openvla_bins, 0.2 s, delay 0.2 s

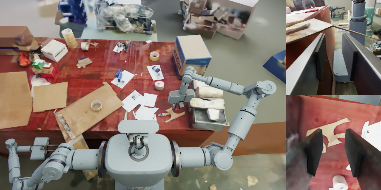R 247 87 1119, 0 58 82, -99 12 -9, 31. L -626 400 1167, 98 3 20, 6 89 -45, 22. Camera 1188, 1 -57 -82

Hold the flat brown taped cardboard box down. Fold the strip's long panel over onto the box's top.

128 128 128 128 128 128 89 140 150 130 120 125 121 64
